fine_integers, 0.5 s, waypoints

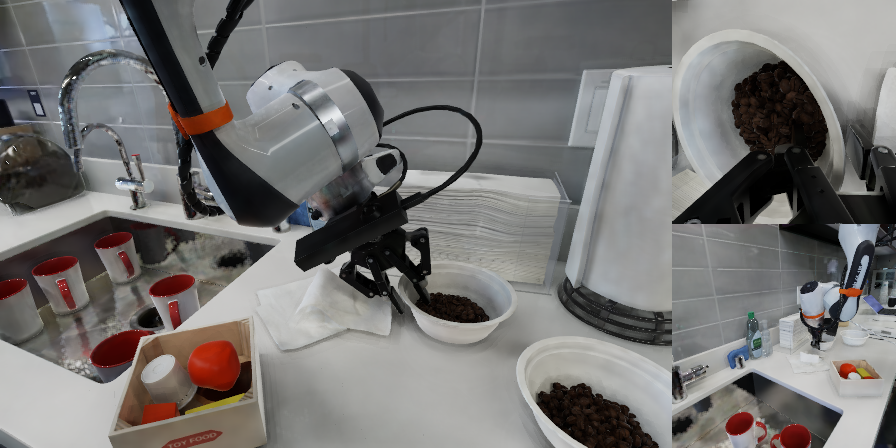R 493 -224 34, 14 -49 -86, -24 83 -51, 32. Camera 63 -337 358, 80 43 -42, 45 -89 -5
49256,-22384,3448,-4081,29355,-8019,3246

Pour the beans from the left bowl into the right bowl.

49256,-22384,3448,-4088,29335,-7993,736
